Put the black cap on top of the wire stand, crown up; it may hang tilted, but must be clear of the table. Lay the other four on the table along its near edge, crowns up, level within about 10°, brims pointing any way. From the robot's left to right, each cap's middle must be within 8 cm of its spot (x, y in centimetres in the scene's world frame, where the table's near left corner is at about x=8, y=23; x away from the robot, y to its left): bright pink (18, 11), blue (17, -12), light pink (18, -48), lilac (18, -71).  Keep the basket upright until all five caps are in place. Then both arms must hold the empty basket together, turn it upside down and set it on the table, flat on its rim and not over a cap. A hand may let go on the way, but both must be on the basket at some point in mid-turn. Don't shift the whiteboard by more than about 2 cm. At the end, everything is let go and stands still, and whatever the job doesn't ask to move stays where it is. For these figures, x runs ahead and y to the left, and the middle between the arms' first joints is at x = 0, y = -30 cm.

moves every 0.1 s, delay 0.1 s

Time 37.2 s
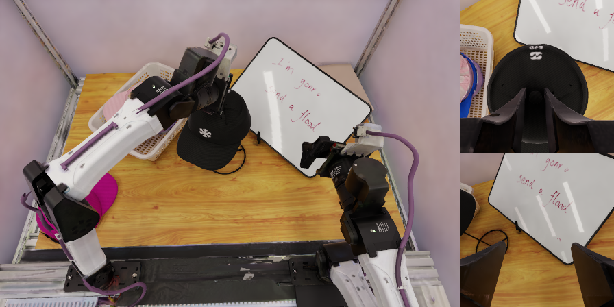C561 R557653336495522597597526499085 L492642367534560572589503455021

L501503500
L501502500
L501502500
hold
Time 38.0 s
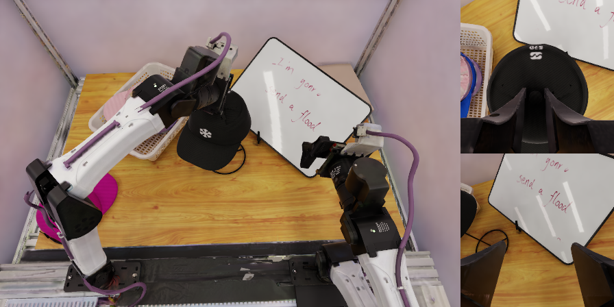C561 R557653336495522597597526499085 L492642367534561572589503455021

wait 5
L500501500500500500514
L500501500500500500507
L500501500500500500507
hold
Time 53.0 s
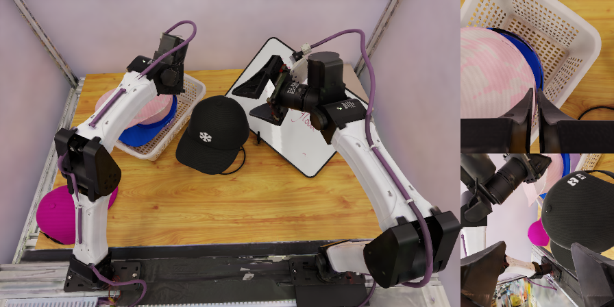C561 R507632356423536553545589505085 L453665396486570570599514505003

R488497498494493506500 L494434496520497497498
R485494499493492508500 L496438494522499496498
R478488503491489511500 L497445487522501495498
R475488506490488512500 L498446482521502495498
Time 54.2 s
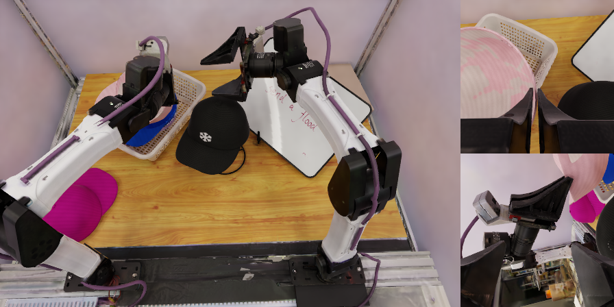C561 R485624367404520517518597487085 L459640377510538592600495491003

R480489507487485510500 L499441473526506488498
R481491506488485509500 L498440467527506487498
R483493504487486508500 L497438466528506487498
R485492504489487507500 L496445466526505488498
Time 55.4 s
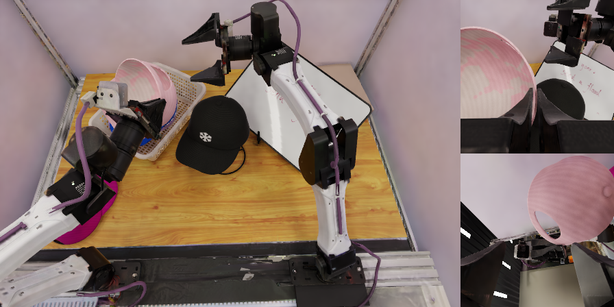C561 R474617373400505494507596474085 L460618346533485593591479464003

R500508499495498499500 L494461468524504489498
R500508500495498499500 L493465474520502491498
R500508500496499499500 L491465477519501492498
R500507501497499499500 L491466479518501492498
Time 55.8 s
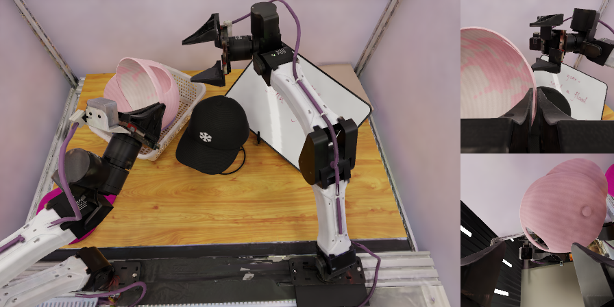C561 R474617373400505492507596473085 L462613340537471588587479456003

R500505501 L491471479517501493498
R500504500 L491473481516501493498
R500503501 L491474481515501494498
L490476484513500494498
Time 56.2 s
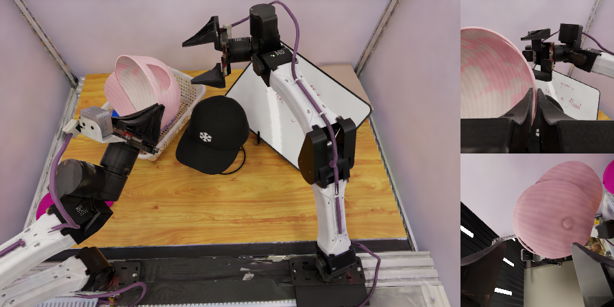C561 R474618373401506491508595471085 L462611337539463584585480452003

L491477484513500495498
L491478483512500495498
L491479483512500495498
L491481486511500495498
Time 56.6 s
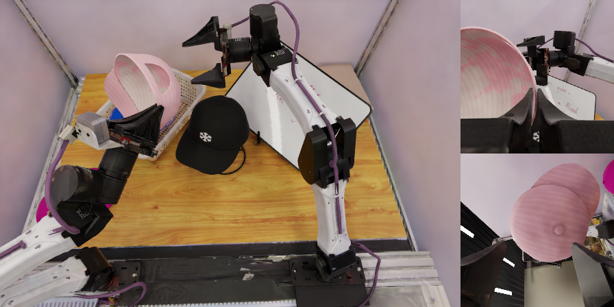C561 R474619373401506491508595471085 L463609334539459582584481450003

L489482489510499496498
L490483491508498496498
L490485492508498497498
L490485492507498497498
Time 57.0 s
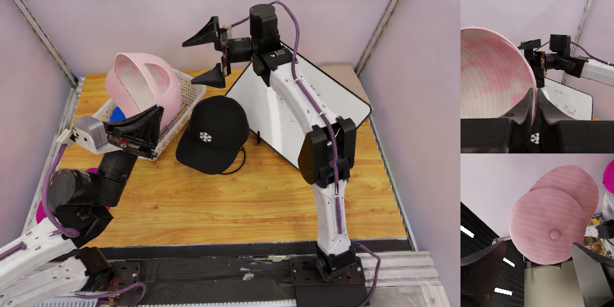C561 R474619373401506491508595471085 L463608333540456580584481448003

L490486493506498497498
L493489495505499497498
L496494497503499498498
L500501500
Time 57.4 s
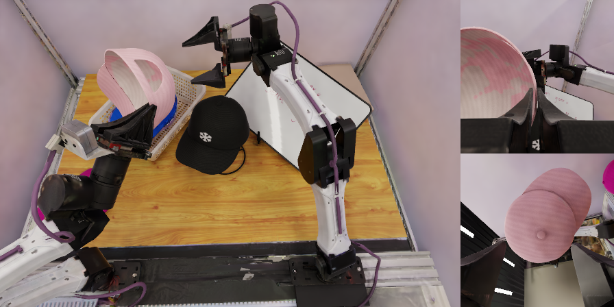C561 R474619373401506491508595471085 L460603331537449578584482448003

L502504501
L502504502
L502504502
L501503502
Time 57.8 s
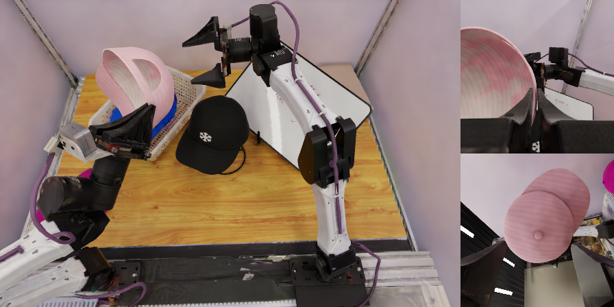C561 R474619373401506491508595471085 L460603331537449577584483448003

L501503502
L500502502
L500502501
L500502501
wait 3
R497500498500501499500
R493500495500502498500
R486499490499504497490
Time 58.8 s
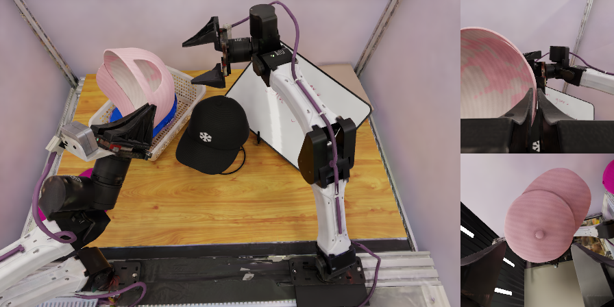C561 R474619373401506491509595471085 L460604331537449578584483449003

R479497485499505496490
R475492479500506496488
R475481473503506497495
R479472471505505498500
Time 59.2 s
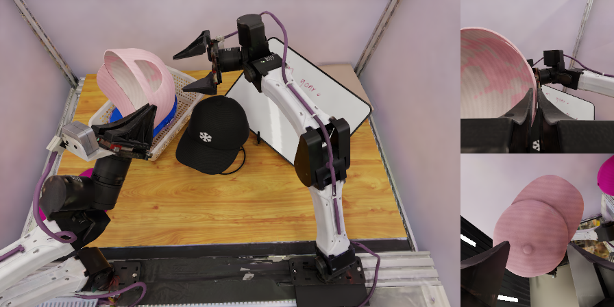C561 R467625370401511493513593465073 L460604331537450578584483449003

R484468473506504500500
R491470480506504501500
R494476484505504501500
R495479486504504501500
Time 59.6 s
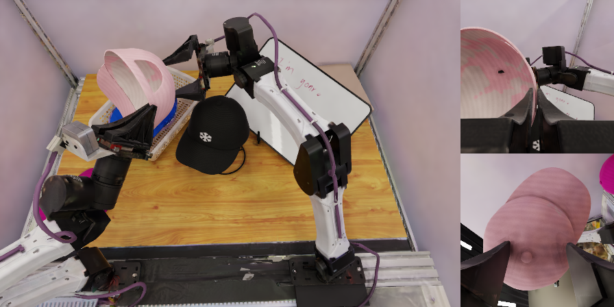C561 R461622363401514494515593466072 L460604331537450578584483449003

R495478486504503502500
R495476484504502502500
R496473484505501503500
R497473484505500503500 L501498499
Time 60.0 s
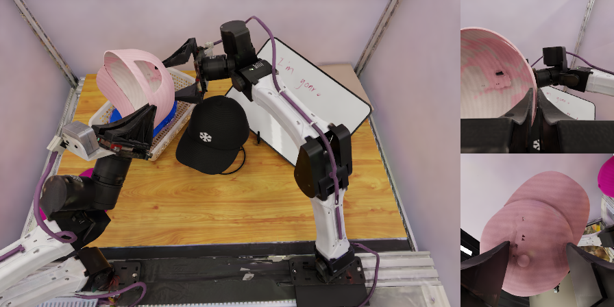C561 R459624363401515497515592465072 L460605331537450579584482449003

R499473485505500503500 L501498499
R501473487505500503500 L501498499
R502473488505500503500 L501498499
R502473488505500503500 L501498499
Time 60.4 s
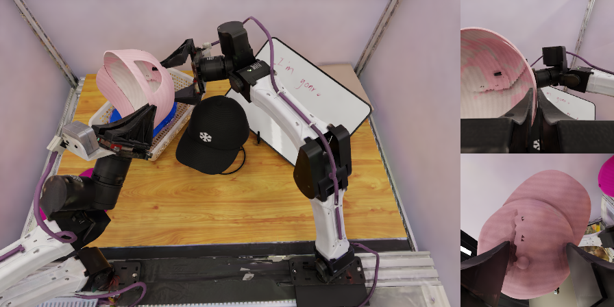C561 R458624362401515497516592465072 L460605331537450579584482449003

R502473488505500503500 L501498499
R502475489505500503460 L501498499
R503479491503500503460
R502487495502500502460
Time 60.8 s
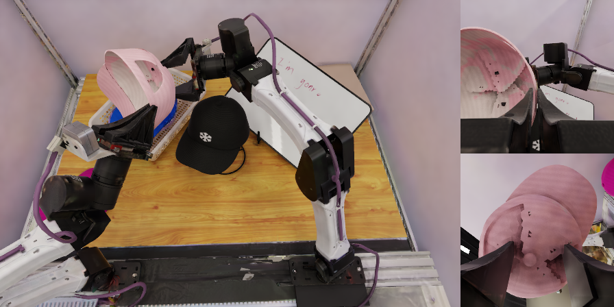C561 R458619360401514498514593467048 L461604331538449577584483448003

R500496498502499501464 L500502502
R498502499502498501470 L499503503
R498503499503498501473 L499502503
R498503499503498501473 L500502502
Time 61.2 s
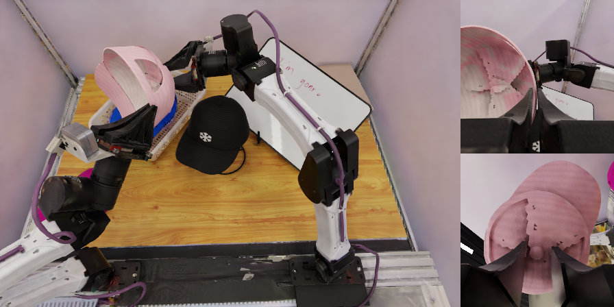C561 R459616359401513499513593466028 L461604330539449577584484447003

R498503499503498501473 L500502502
R500504501503498501490 L499502502
R502504502503498501490 L499501502
R504504504503498501490 L499501502
R506505505503498501490 L499501502
R505504505503498501490 L498501501
R505504505503498501490 L498500501
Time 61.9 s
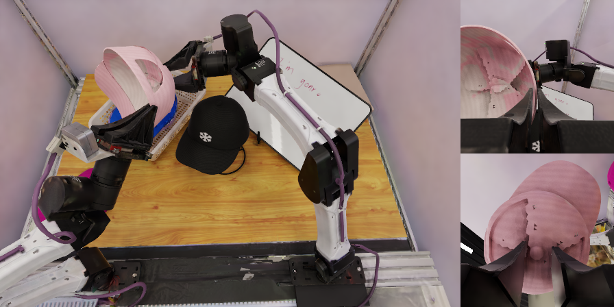C561 R459616359401513499513593466028 L461604330539449577583484447003

R505504505503498501490 L498500502
R505504505503499501490 L499501502
R505504505503499501490 L499501502
R504504505
